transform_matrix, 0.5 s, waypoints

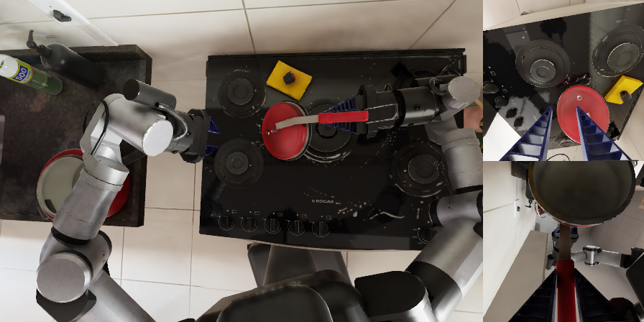R 392 -244 189, 22 97 6, -94 23 -27, 25. L 437 35 175, -3 -23 -97, 89 -46 8, 36. Camera 280 -100 896, 11 12 -99, -31 -94 -15
right matrix: 0.272 -0.937 0.221 0.392 -0.007 0.228 0.974 -0.244 -0.962 -0.267 0.056 0.189; gripper: 0.025
left matrix: 0.464 0.885 -0.030 0.437 0.858 -0.458 -0.232 0.035 -0.219 0.081 -0.972 0.175; gripper: 0.036

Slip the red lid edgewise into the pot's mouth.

right matrix: 0.226 -0.942 0.249 0.401 0.033 0.263 0.964 -0.250 -0.974 -0.210 0.090 0.188; gripper: 0.000
left matrix: 0.400 0.916 -0.025 0.440 0.876 -0.391 -0.282 0.005 -0.268 0.091 -0.959 0.174
